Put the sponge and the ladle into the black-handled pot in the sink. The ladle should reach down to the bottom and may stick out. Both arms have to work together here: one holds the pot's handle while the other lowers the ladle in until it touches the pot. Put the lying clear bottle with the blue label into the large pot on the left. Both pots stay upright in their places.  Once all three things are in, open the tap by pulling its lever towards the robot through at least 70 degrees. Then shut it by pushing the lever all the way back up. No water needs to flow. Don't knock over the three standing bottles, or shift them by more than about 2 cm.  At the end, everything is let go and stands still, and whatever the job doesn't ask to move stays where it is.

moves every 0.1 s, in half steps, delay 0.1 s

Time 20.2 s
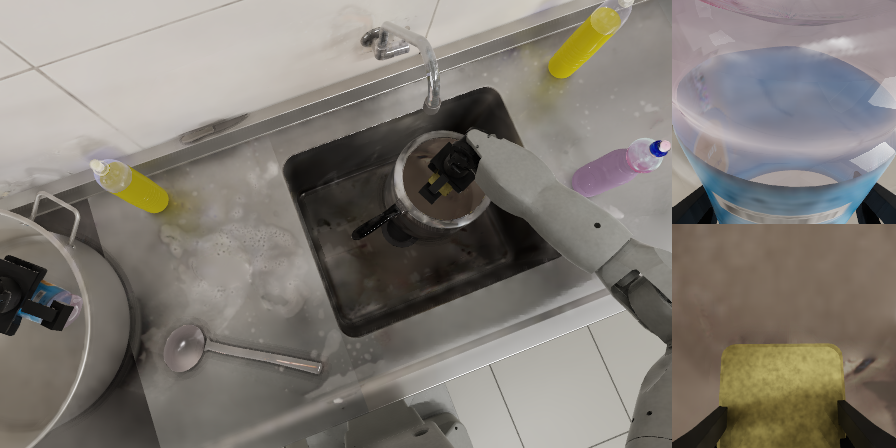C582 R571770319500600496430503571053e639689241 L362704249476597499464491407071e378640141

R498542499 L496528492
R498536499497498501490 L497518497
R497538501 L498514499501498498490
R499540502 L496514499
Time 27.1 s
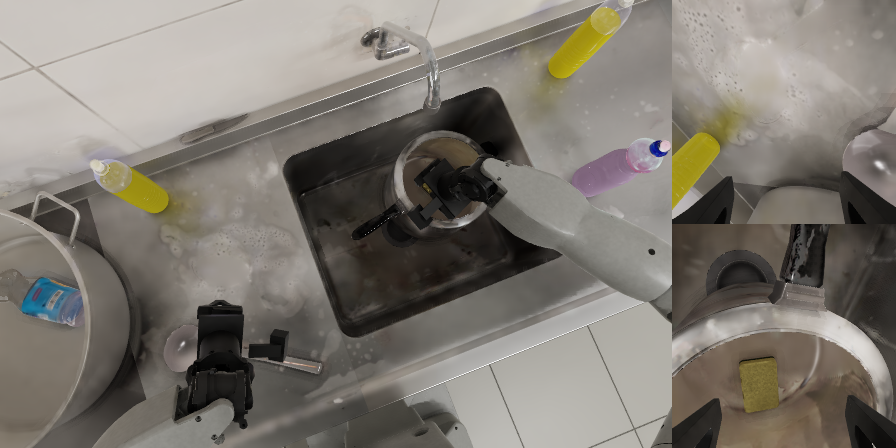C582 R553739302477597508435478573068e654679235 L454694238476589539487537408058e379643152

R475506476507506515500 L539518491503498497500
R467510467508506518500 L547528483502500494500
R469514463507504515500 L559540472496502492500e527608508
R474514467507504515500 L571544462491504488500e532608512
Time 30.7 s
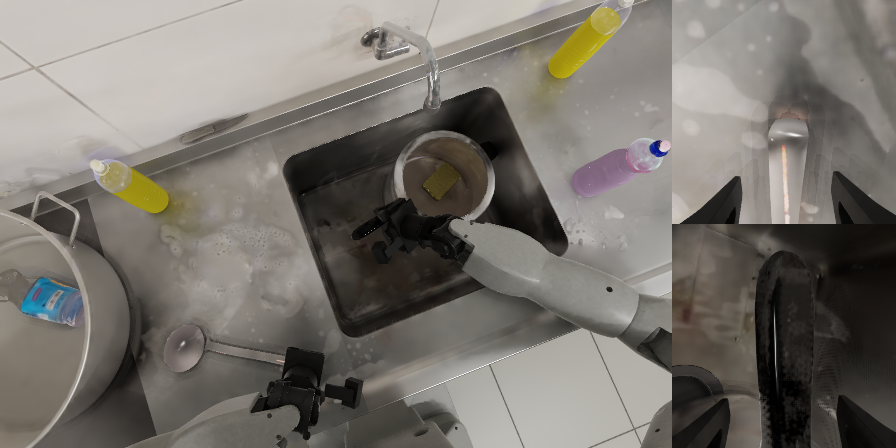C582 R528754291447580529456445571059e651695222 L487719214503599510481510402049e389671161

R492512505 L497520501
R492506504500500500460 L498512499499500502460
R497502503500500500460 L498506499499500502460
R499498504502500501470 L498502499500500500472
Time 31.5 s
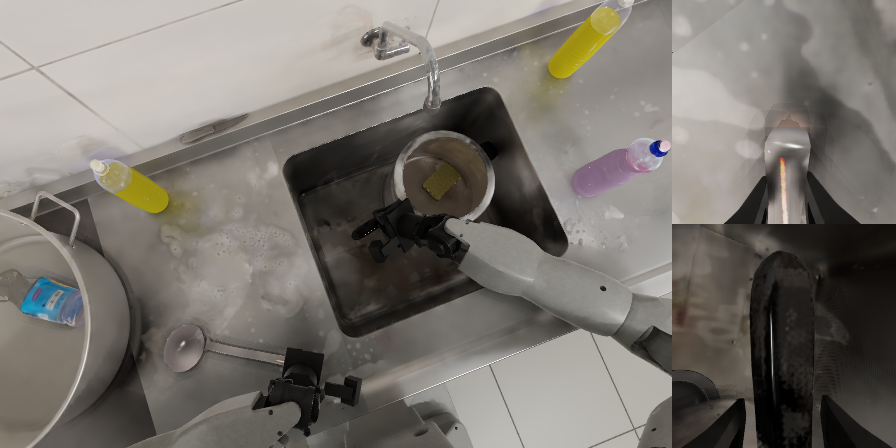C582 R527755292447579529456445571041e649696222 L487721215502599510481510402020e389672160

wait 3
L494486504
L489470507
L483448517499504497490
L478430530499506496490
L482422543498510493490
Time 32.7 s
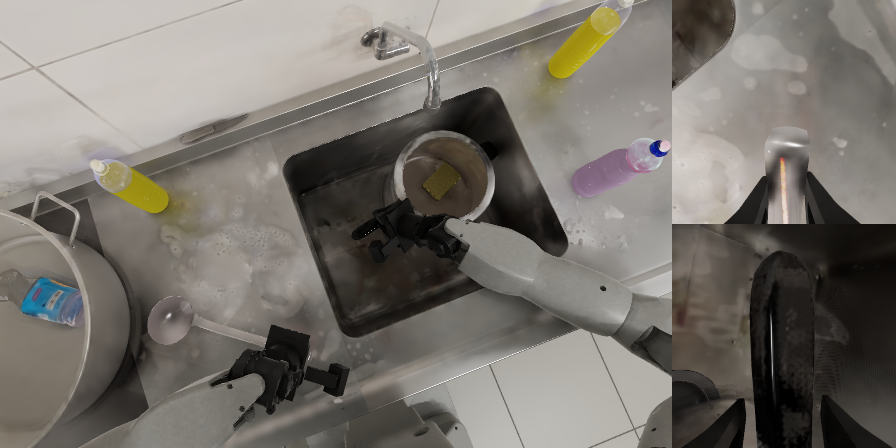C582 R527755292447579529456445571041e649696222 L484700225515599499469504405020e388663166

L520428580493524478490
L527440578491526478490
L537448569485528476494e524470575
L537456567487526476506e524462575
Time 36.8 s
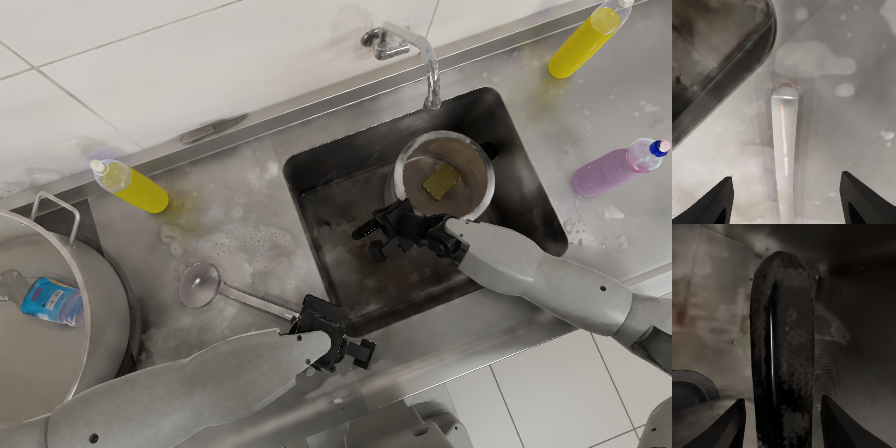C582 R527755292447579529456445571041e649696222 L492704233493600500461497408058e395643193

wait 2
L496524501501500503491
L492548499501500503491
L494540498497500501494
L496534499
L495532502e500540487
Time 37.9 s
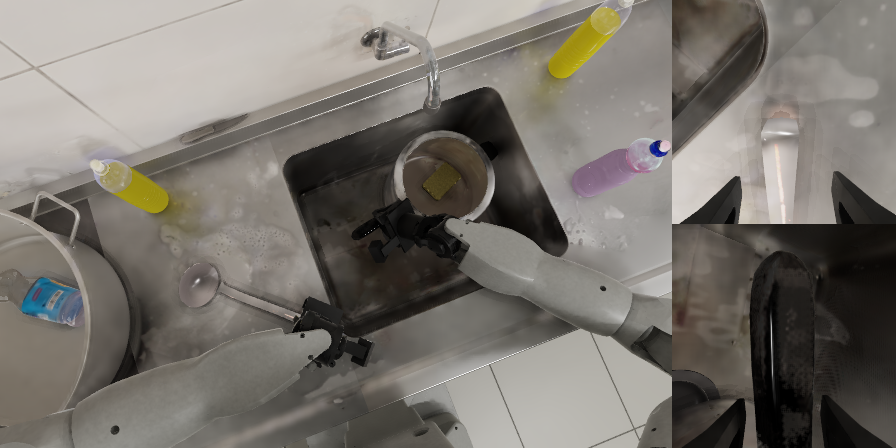C582 R527755292447579529456445571041e649696222 L491717232492600499461496408050e396653191

L496514505
L497514503e502528488
L496516499e501532485
L499520496
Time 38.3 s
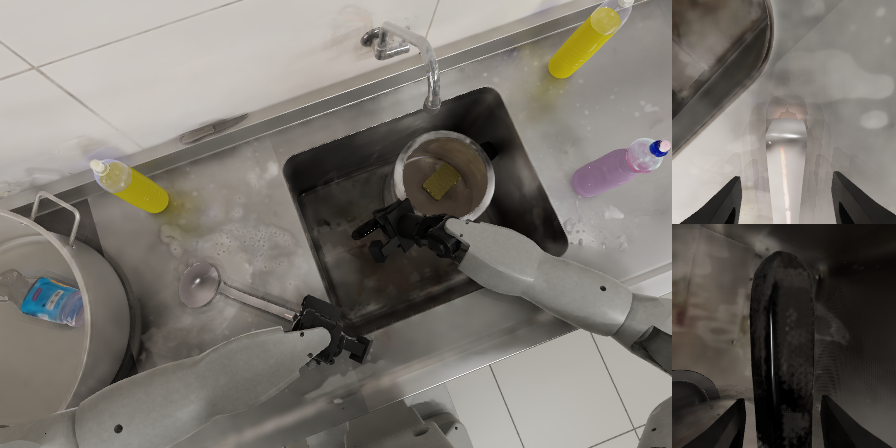C582 R527755292447579529456445571041e649696222 L490719234491600501461498408050e396655190

L498520495
L497508503
L497502503502500501460
L497500501502500501460e499508496
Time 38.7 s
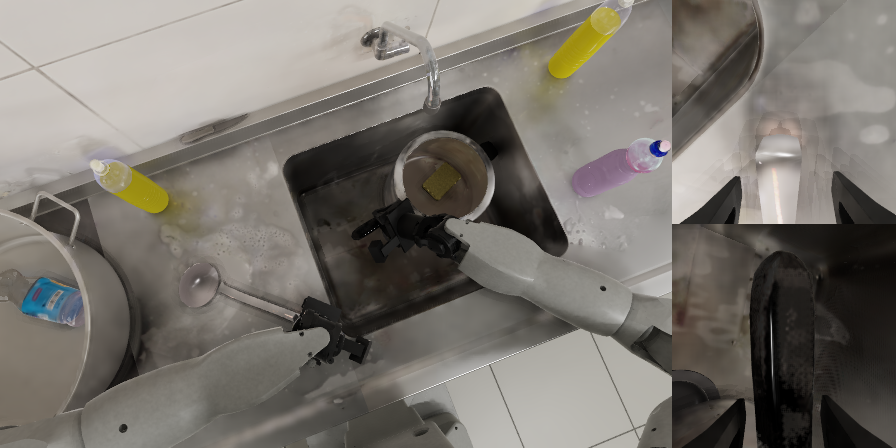C582 R527755292447579529456445571041e649696222 L490722233491600500462496408042e396658189

L497500501500500500472e499508496
L500500500498500499488
L498500499500500500488
L500498500500500500488
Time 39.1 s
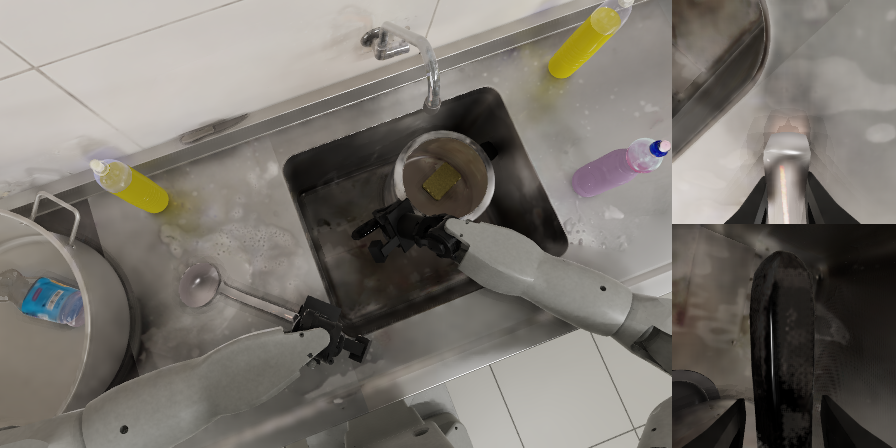C582 R527755292447579529456445571041e649696222 L490722233491600501461497408020e396658189

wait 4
L494484504
L490470509
L487446519498500495490
L486424533501502492490
L490412545498504487490
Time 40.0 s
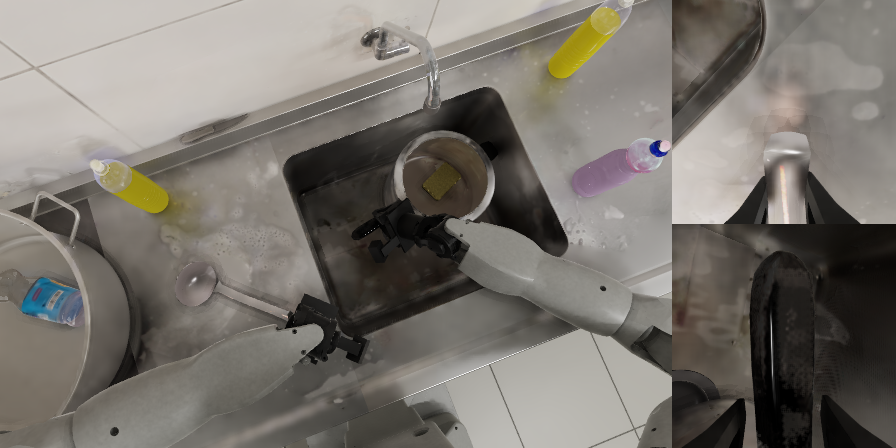C582 R527755292447579529456445571041e649696222 L489713235495600498460496408020e395655188

L494412553497506484490
L502418558495508479490e495452513
L509424558494510476490e500448519
L513424564494510475490
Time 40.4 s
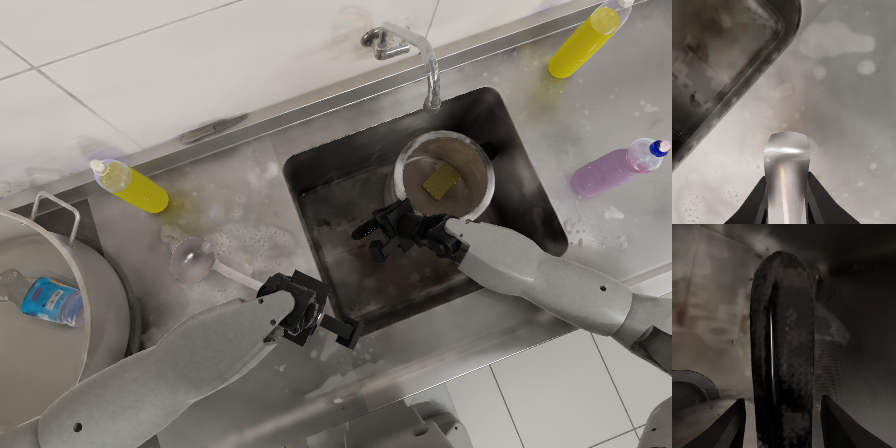C582 R527755292447579529456445571041e649696222 L489698244510599490454496411020e394649189

L517428570495510473490
L527438565492512469490
L533446561490514469490e522482538
L535452562488516468490e526478541
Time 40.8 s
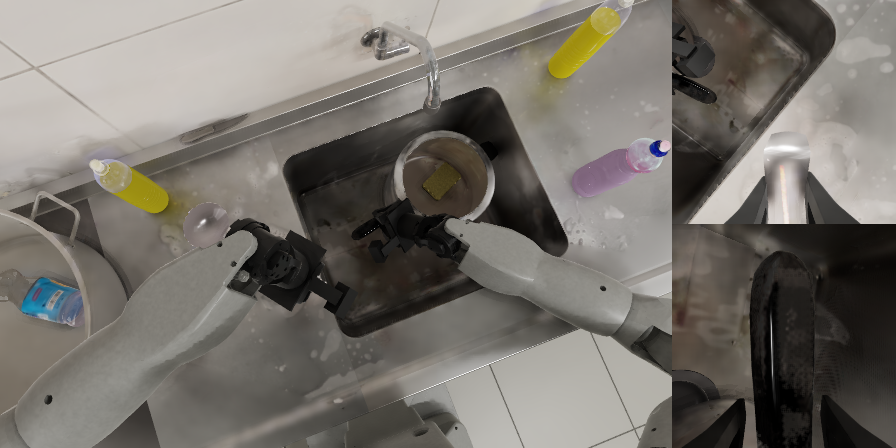C582 R527755292447579529456445571041e649696222 L492685255527595485448502415020e396646193

L532448565490516469490
L537446569494512468490
L542456560491510467490
L531478537491508478490e524488532
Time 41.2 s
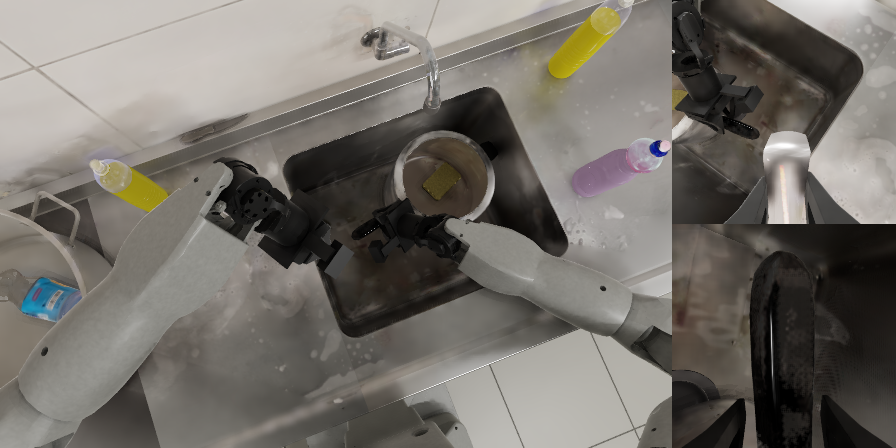C582 R527755292447579529456445571041e649696222 L499675267547585475441509420020e401644201

L535486538493506478490e526486533
L541472547492506476490
L533462550496502477490
L546478544496504477490
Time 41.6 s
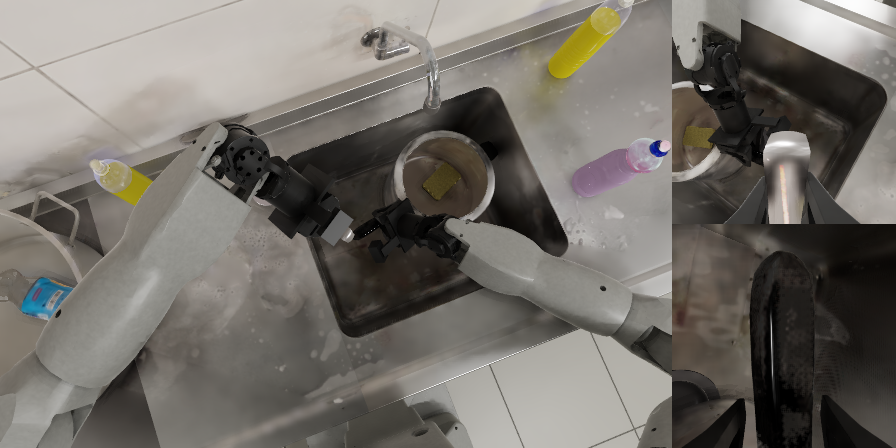C582 R527755292447579529456445571041e649696222 L505670277561573468440515421020e408645208

L555486541491504473490e543508539
L551494542489500477490e540504536
L553496541492498480490
L560490545494496476490
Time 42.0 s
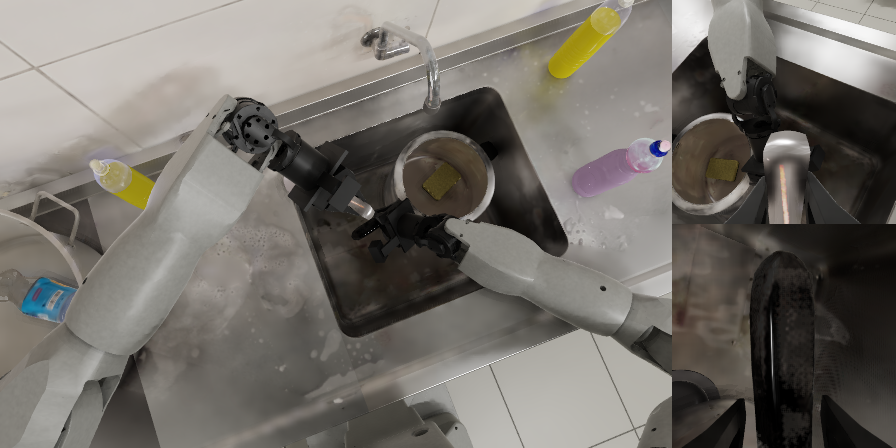C582 R527755292447579529456445571041e649696222 L514670283570560462442518421020e416648215

L560490545492494474490
L567506537491494478490
L569518533489490479490
L572514537489488477490
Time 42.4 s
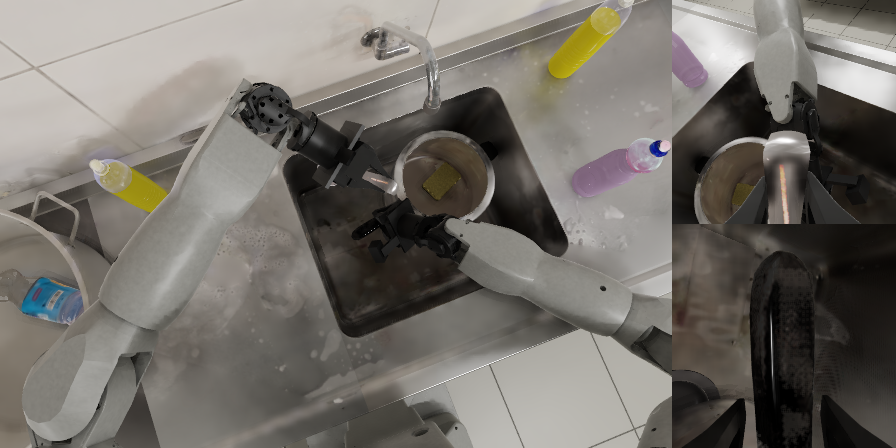C582 R527755292447579529456445571041e649696222 L526669292581546464450523416020e424654220

L571516532489488479490
L571522532490486481490
L572524530489486483490
L549512518493492489490
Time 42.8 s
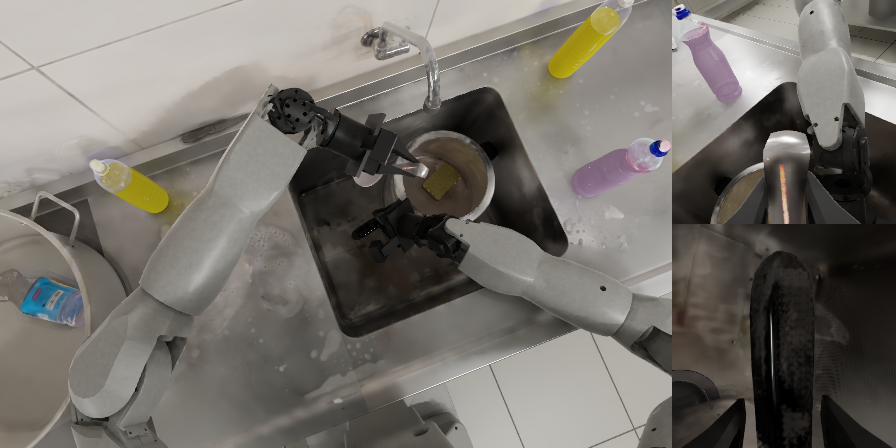C582 R527755292447579529456445571041e649696222 L537673298589534469461523411020e432660222

L549514518493490489490
L557516525492484487490
L565524532488480485490
L546522513491490490490
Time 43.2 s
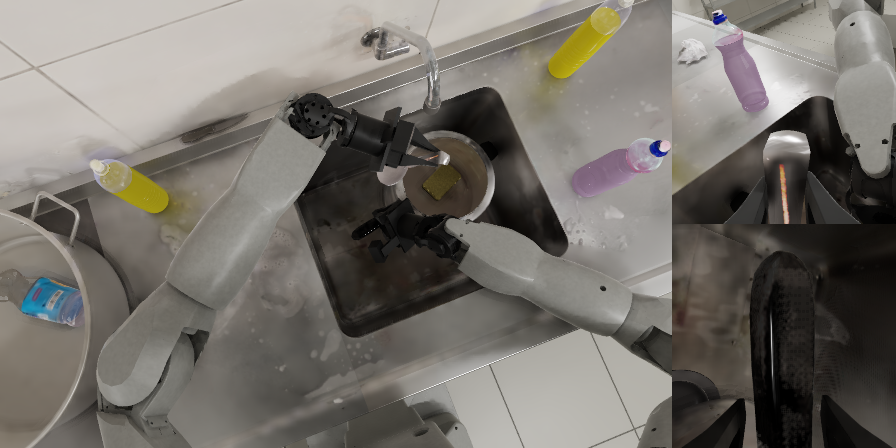C582 R527755292447579529456445571041e649696222 L547677305595524479474521406020e438667224

L549522511490490492490
L554522526489482490490
L555520537487478489490
L559524532484478490490
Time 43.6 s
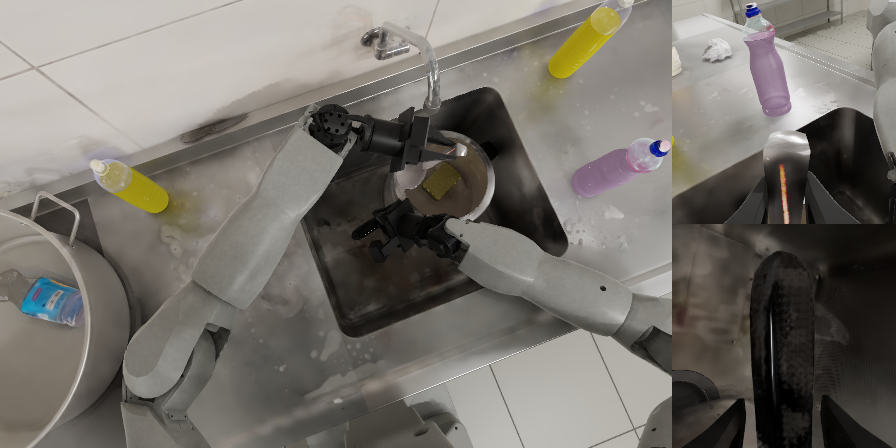C582 R527755292447579529456445571041e649696222 L555682309598518487484516403020e444672224

L562532533484476492490e553546496
L547522528488482493490e544538495
L542524532484480496490
L540528542479472499490
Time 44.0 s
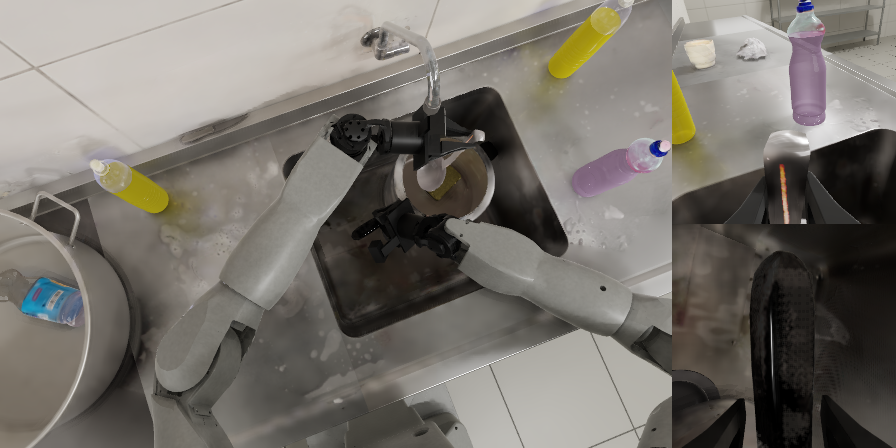C582 R527755292447579529456445571041e649696222 L565688315599512501500506400020e452679223

L530522551478468503490
L524520545477470504490
L514520543478472509490
L505516544478472509490
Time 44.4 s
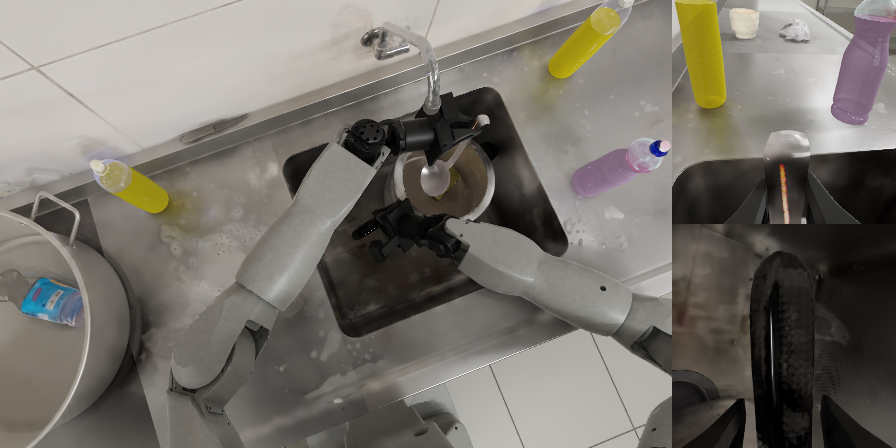C582 R527755292447579529456445571041e649696222 L569695325596518521523491403020e457682223

L498530540477474511490
L497544537477472511490
L498560523481478510490
L501568509485486505490
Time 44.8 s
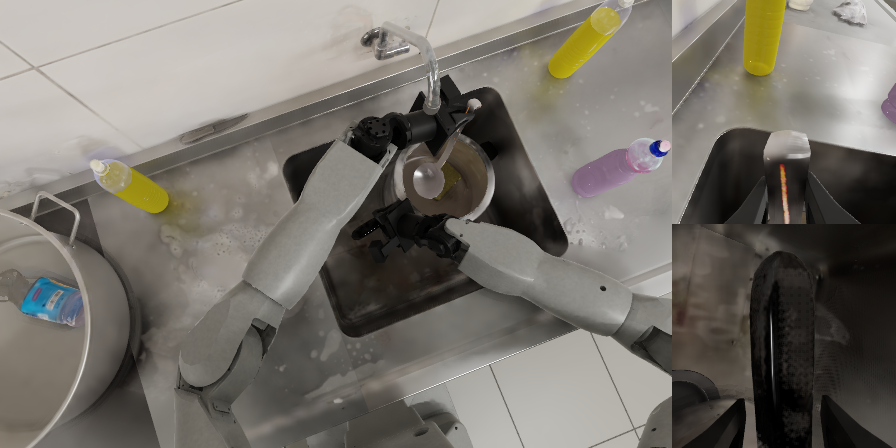C582 R527755292447579529456445571041e649696222 L567703335587532538546479413020e460684223

L501576503488488504490e528536482
L502550501492492504490e522526487
L505548493495496502490
L505546491496498501490
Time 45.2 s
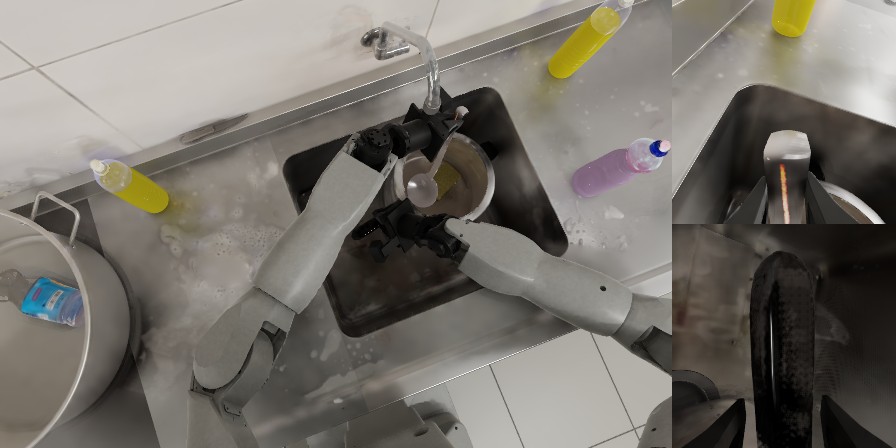C582 R527755292447579529456445571041e649696222 L566715335584536541551475418020e463689220

L501542496
L502542494497498501490
L502532494
L505526491
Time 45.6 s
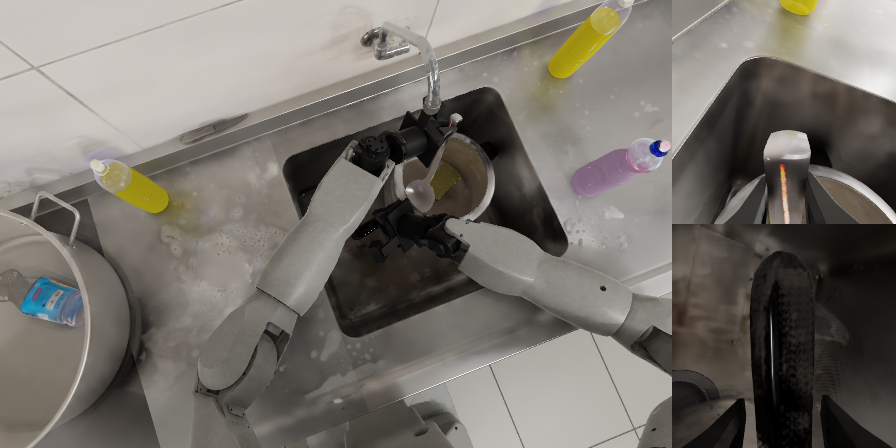C582 R527755292447579529456445571041e649696222 L565723335583537542553474419020e464691219

L506518494
L506516496
L505514498
L506510496
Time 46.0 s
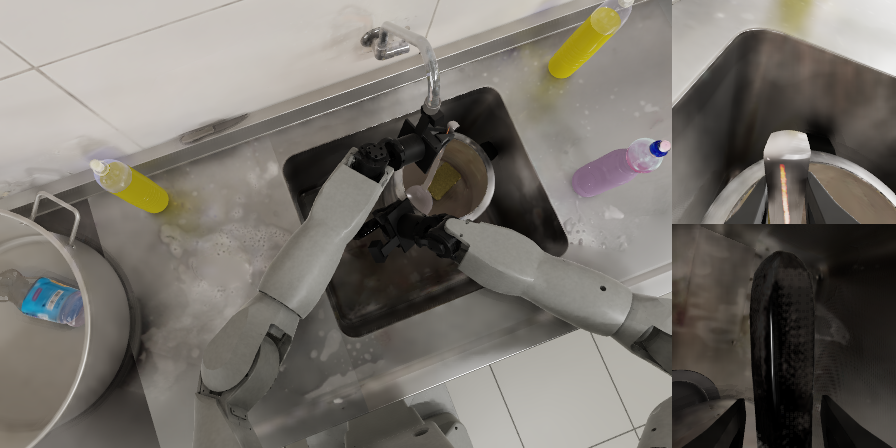C582 R527755292447579529456445571041e649696222 L564728334582538542553473420020e465693218

L506510494
L506512494
L506508496
L505502498
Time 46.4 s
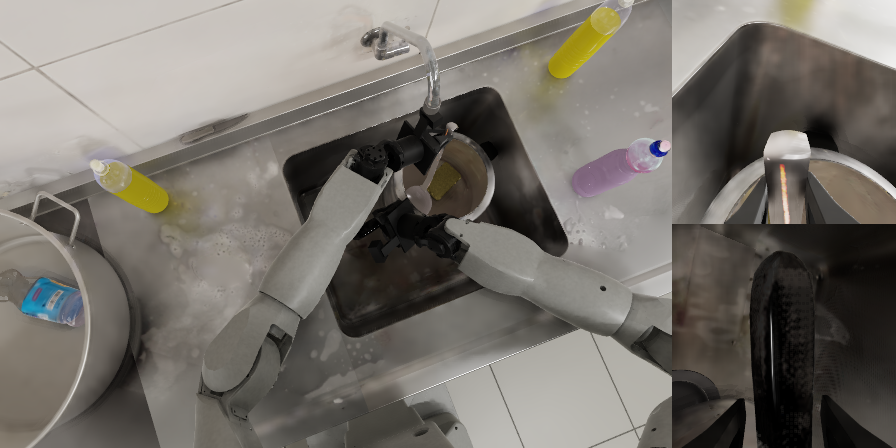C582 R527755292447579529456445571041e649696222 L564730334582538542553474420020e465693217

L507498498
L507496498
L507496498
L504498499
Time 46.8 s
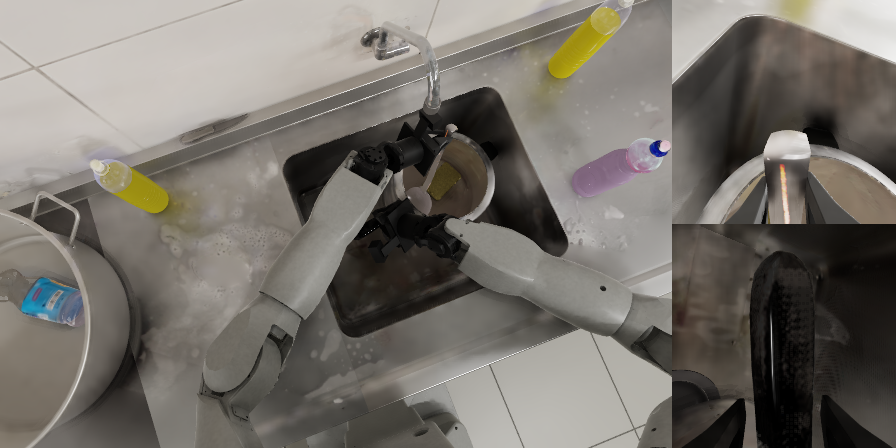C582 R527755292447579529456445571041e649696222 L565731333582538542553474420020e465694217

hold
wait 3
L497506501499500502490
L498512499500500506490
L500512500
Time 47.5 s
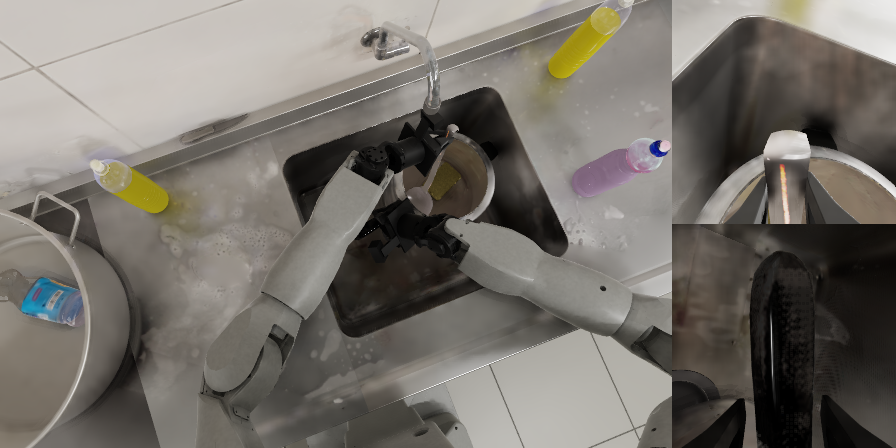C582 R527755292447579529456445571041e649696222 L565732333582539542553474419020e466694217

L499510502501500504490
L499512502501502504490
L499510502
L499508504499500504490
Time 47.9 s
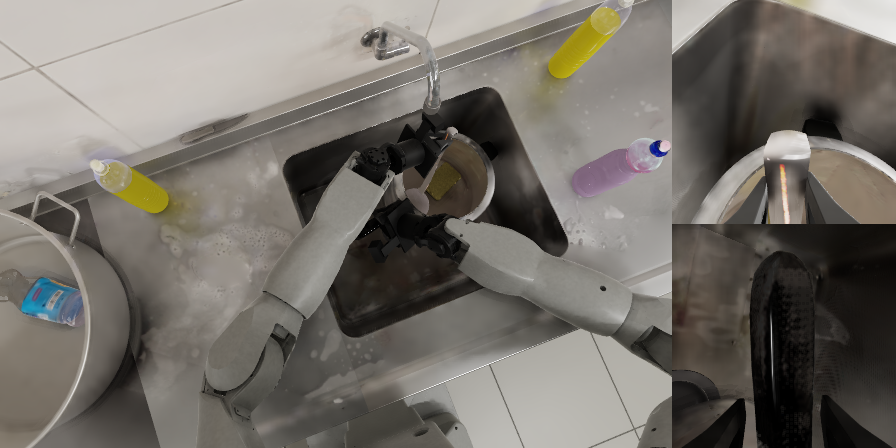C582 R527755292447579529456445571041e649696222 L565734333581541541553476419020e467693218

L499510502
L499510502499500504490
L500512500
L500512500
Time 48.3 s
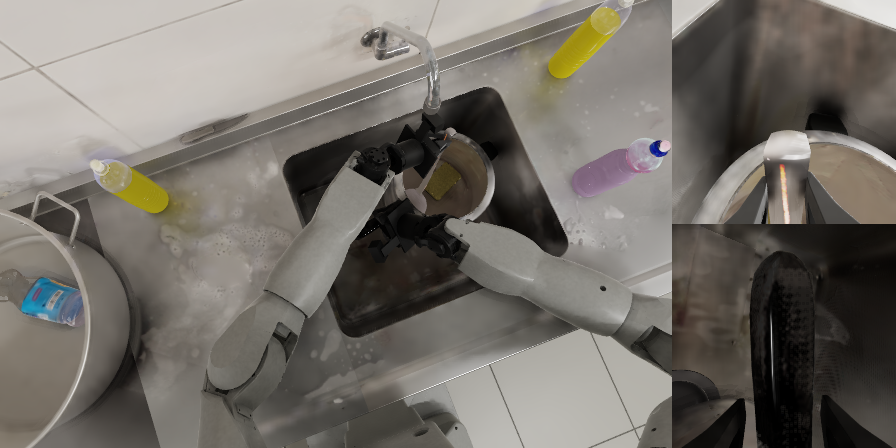C582 R527755292447579529456445571041e649696222 L565736333581543541554477419020e467693218

L500510500
L500512500
L500514500
L500514500
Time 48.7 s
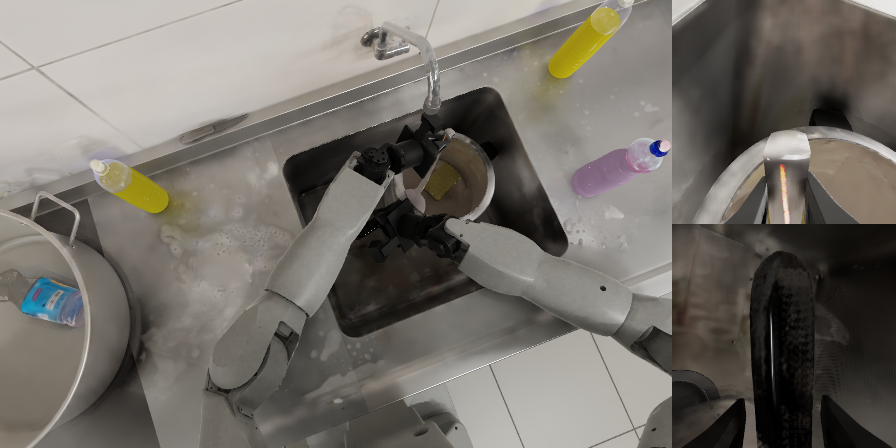C582 R527755292447579529456445571041e649696222 L565738333581543541554477419020e468693218

L501514498
L503514499
L503514499
L503514499
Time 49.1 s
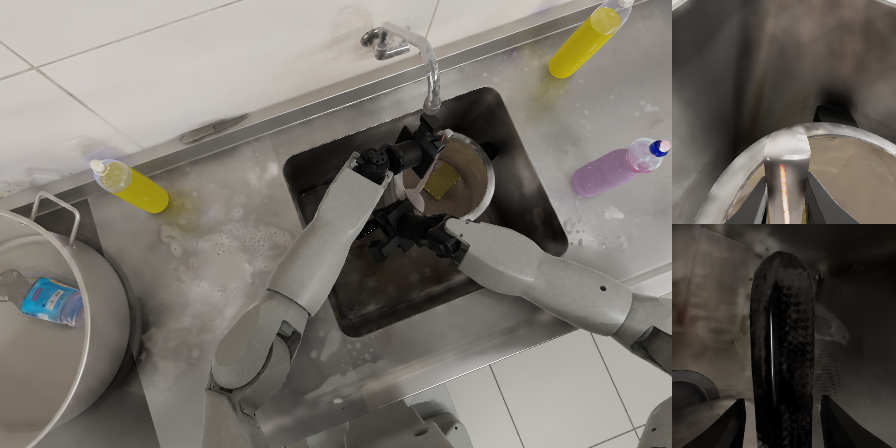C582 R527755292447579529456445571041e649696222 L564740334580543541554477419020e469693218

L501514498
L501514498
L499518497
L499524497
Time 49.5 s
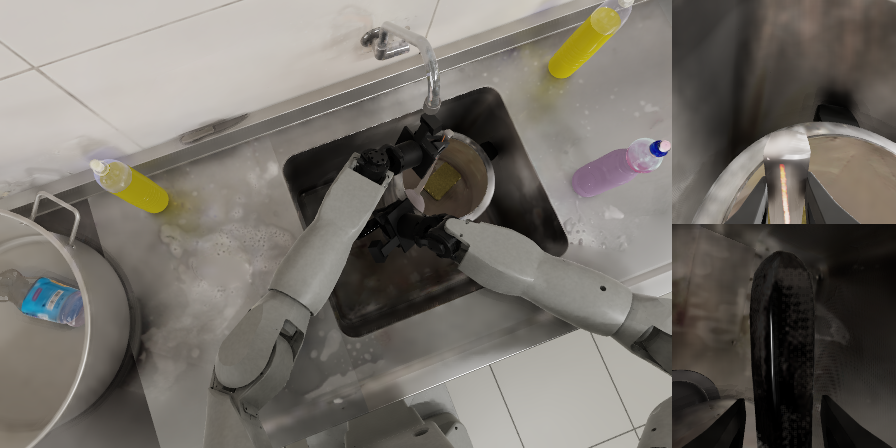C582 R527755292447579529456445571041e649696222 L565740334581542541553477419020e470693218

L497524497
L498528495
L500500500500500500490
L500500500
